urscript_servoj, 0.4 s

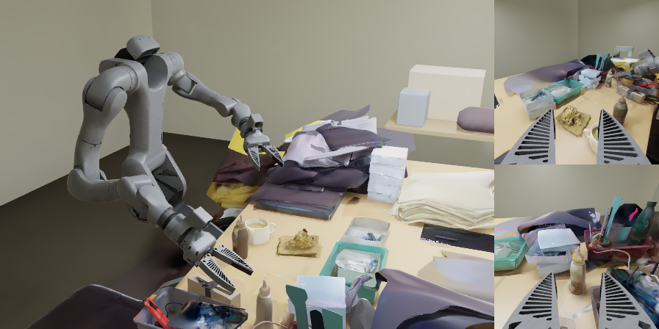R joints -106 -6 30 -128 9 -47 16, 522 -470 128, 87 -14 -46, -16 -99 0, 83. L joints 137 60 -25 -135 -47 10 -22, 418 118 230, 61 -72 -33, -77 -64 0, 80. Camera 954 -1609 892, -32 88 -34, 94 34 0
servoj([-1.8537, -0.1057, 0.5294, -2.2355, 0.1565, -0.8286, 0.2862]) # right
rq_move(80) # right
servoj([2.3878, 1.0414, -0.4282, -2.3524, -0.8233, 0.1658, -0.3901]) # left
rq_move(85) # left

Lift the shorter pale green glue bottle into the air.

servoj([-1.8329, -0.1134, 0.5216, -2.2172, 0.1481, -0.8406, 0.2793]) # right
rq_move(88) # right
rq_move(82) # left
